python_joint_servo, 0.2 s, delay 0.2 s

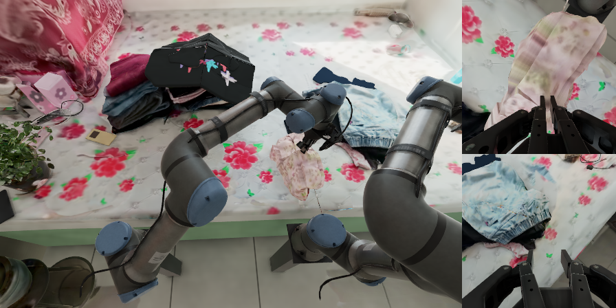R joints -131 -79 -98 -68 89 2, 297 -811 401, 31 -30 -90, -70 -72 0, 43. L joints -146 -134 -42 -94 90 89, 324 -357 230, 0 0 -100, -56 83 0, 9. Camera -186 -26 992, 55 -2 -84, -4 -100 0
right.servo_j([-2.286, -1.385, -1.707, -1.182, 1.554, 0.039])
right.gripper.move(0.043)
left.servo_j([-2.555, -2.333, -0.735, -1.643, 1.570, 1.545])
left.gripper.move(0.009)

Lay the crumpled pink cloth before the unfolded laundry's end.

left.servo_j([-2.555, -2.330, -0.802, -1.579, 1.570, 1.545])
left.gripper.move(0.000)
